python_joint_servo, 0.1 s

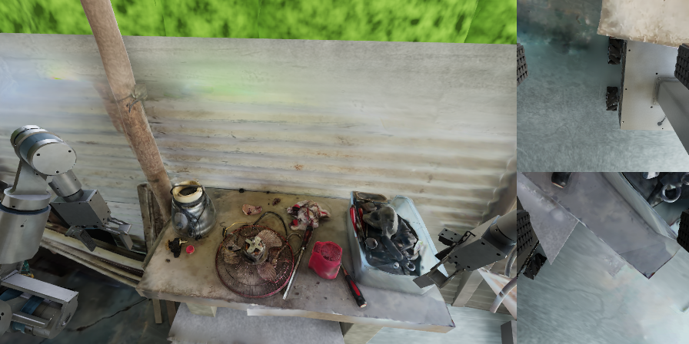R joints 142 -46 -94 -117 71 142 2, 323 -421 261, 20 2 -98, 57 -82 10, 93. L joints -124 -79 109 -116 -31 141 -37, 410 411 227, 1 1 -100, 3 -100 -1, 93. Torso joints 276. Base. Camera 51 0 800, 78 0 -63, 0 -100 0
right.servo_j([2.481, -0.812, -1.641, -2.036, 1.235, 2.480, 0.033])
right.gripper.move(0.093)
left.servo_j([-2.156, -1.373, 1.899, -2.019, -0.544, 2.459, -0.649])
left.gripper.move(0.093)
torso.move(0.276)
base.move(0.000, 0.000, 0.000)

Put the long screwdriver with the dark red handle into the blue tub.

base.move(0.009, 0.002, 0.000)
